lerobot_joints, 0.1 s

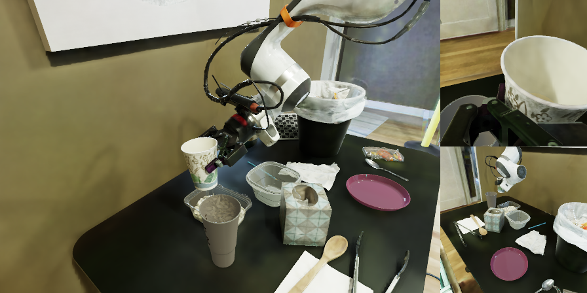R joints 7 31 1 -111 89 122 43, 638 271 249, 21 89 -41, 97 -23 0, 80. Camera 214 607 581, 63 -61 -47, -71 -70 -5
{"j1.pos": 7.1, "j2.pos": 30.5, "j3.pos": 0.8, "j4.pos": -110.9, "j5.pos": 89.0, "j6.pos": 122.4, "j7.pos": 43.2, "grip.pos": 91}

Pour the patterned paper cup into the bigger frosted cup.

{"j1.pos": 7.0, "j2.pos": 30.8, "j3.pos": 0.7, "j4.pos": -110.3, "j5.pos": 89.2, "j6.pos": 122.8, "j7.pos": 43.7, "grip.pos": 91}
